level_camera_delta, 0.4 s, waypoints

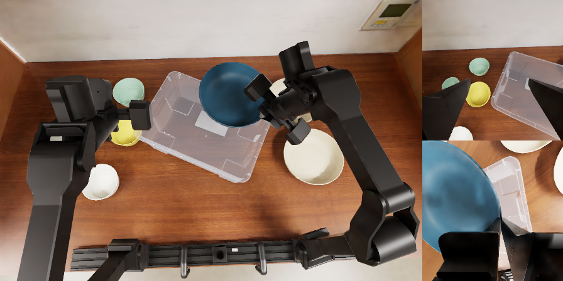R 140 550 286, -28 92 26, 69 38 -61, 0. L -222 479 281, -2 64 77, 100 2 0, 85. Camera 794, 0 93 36, 100 0 0

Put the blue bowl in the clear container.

R451482460502475501500 L500500500
